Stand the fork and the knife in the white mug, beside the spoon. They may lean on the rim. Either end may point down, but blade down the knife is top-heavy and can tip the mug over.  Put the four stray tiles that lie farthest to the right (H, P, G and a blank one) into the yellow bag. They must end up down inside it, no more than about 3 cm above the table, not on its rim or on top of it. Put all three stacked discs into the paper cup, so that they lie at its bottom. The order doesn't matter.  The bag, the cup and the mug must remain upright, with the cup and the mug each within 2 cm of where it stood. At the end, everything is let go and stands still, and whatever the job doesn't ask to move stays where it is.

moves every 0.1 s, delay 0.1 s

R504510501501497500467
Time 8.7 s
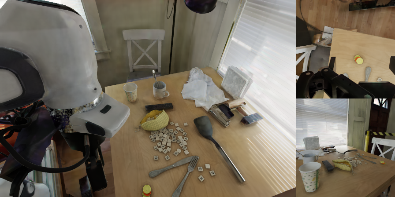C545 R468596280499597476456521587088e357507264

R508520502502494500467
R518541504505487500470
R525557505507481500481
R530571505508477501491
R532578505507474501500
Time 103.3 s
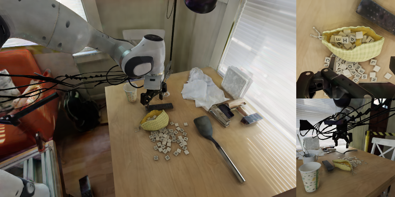C545 R506640378500600499577501563089e414522319

hold
hold
hold
hold
hold
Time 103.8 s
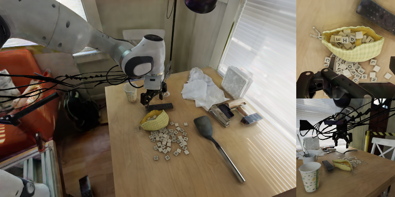C545 R506640378500600499577501563089e414522319

hold
hold
hold
hold
hold
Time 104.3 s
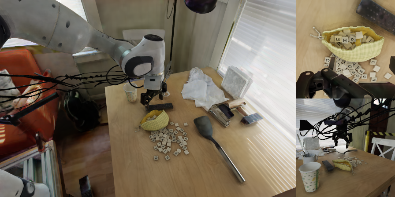C545 R506640378500600499577501563089e414522319

done
